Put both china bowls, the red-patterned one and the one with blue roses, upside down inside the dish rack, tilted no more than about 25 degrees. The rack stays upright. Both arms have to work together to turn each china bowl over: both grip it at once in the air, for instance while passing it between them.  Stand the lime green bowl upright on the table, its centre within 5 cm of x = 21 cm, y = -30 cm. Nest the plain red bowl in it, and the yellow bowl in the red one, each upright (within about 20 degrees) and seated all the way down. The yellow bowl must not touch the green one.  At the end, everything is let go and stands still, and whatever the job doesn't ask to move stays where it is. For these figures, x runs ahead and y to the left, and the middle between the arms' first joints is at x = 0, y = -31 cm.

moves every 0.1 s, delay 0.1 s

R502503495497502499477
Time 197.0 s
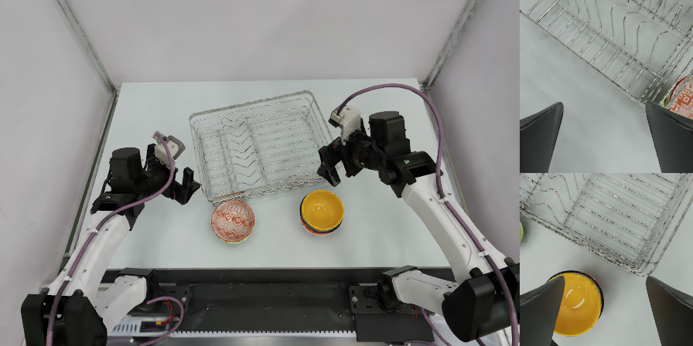C559 R536686372444560557573504568087 L445700371554549569579501438087

R505507491494505498477
R510513482488510496460
R513517474484514495476
R515519468481517494468
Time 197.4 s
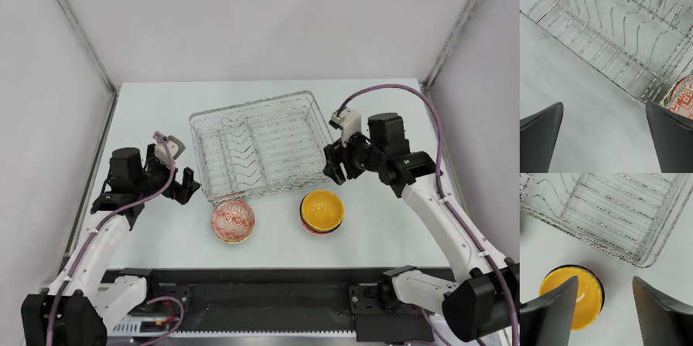C559 R538689370449565556576506564050 L445700371554549569579501438087

R516517467481517494484
R514513474485515495489
R513511477487514495500
R511508480489512496500
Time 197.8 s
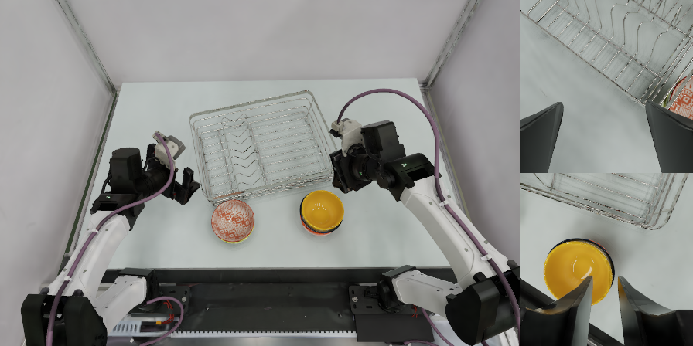C559 R542695362460577549585510552027 L445700371554549569579501438087

R510506482490511497500
R509504484492510498500
R507503487494508498500
R505502488495507498500
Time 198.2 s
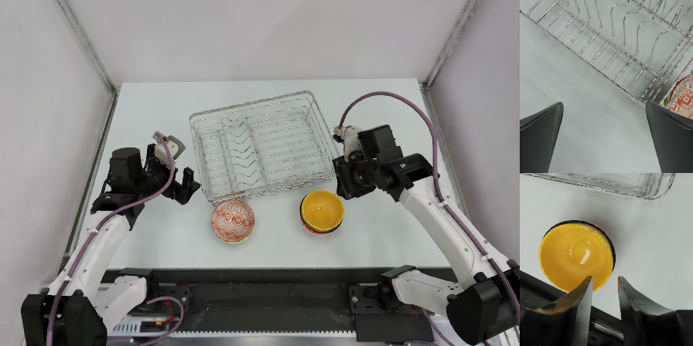C559 R545698357468584545590511543027 L445700371554549569579501438087

R504502489495506499500
R504502489495506499500
R505502489495506499500
R503501491496505499500
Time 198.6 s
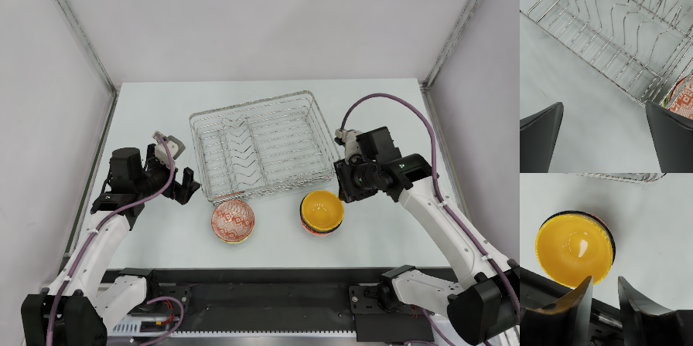C559 R546699355472586542592512538027 L445700371554549569579501438087

R502500494498503499500
R501499496
R500498497
R500498497
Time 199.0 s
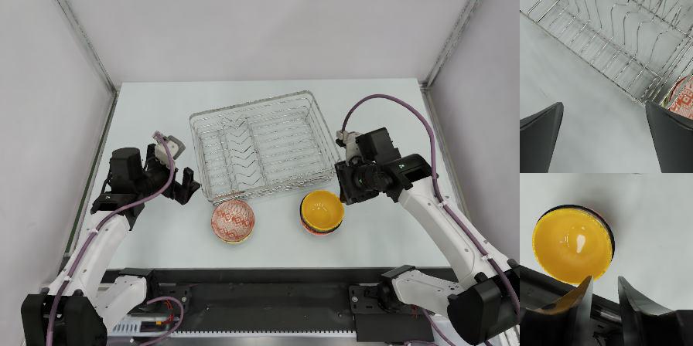C559 R547700354474588540593511536027 L445700371554549569579501438087

R500498497
R500498498
R500497499
R500498499
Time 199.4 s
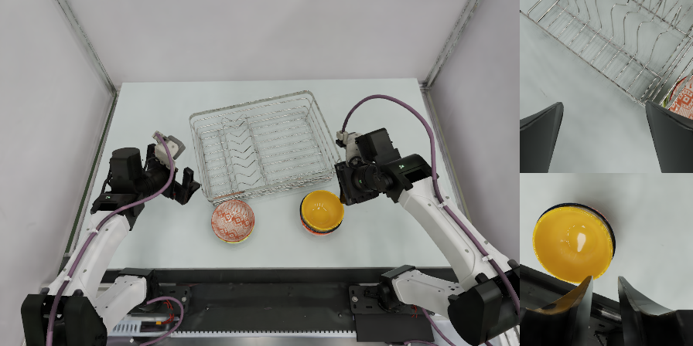C559 R546700353474588540593512535027 L445700371554549569579501438087

hold
hold
hold
hold
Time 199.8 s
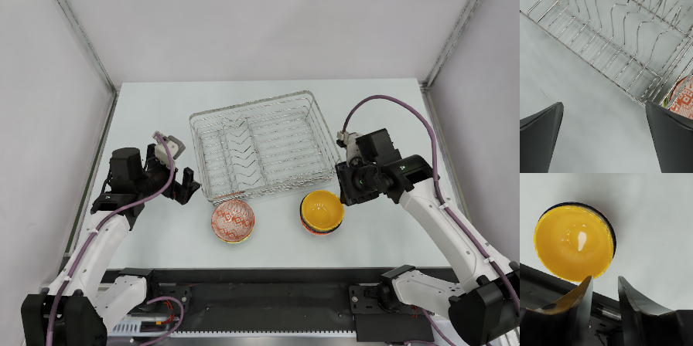C559 R546699353474588540593512535027 L445700371554549569579501438087

hold
R500508505499500501500 L506499495498498502484
R501517510497500502500 L513498491497496505484
R500530513497500502500 L524496482494492508473
R497540515497500503500 L529493478493488511483
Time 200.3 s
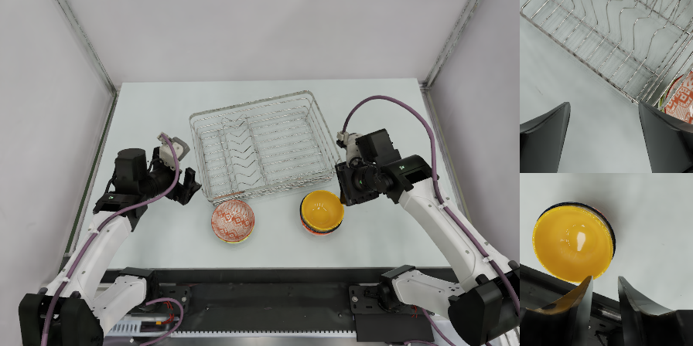C559 R547701353474588539593512534027 L448701369552552567578501438070

R495535513498498503500 L521490483494485510488
R493525513501498504500 L517489487495481511483
R492517514503498504500 L516493487494478511484
R493514511503498504500 L514496489495479511489
